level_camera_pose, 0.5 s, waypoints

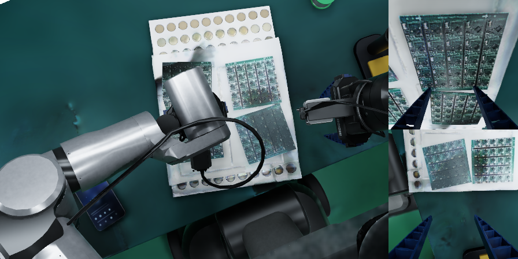R 267 752 92, -21 98 -3, -14 0 99, 72. L -3 843 111, -1 100 9, -99 1 -14, 73. Camera 877, -1 100 9, 100 1 0
R567688273479598497486500599072 L499711278499600509401501486073

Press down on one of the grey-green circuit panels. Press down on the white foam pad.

R567688273480598497486500599080 L496703282498600506407501464080
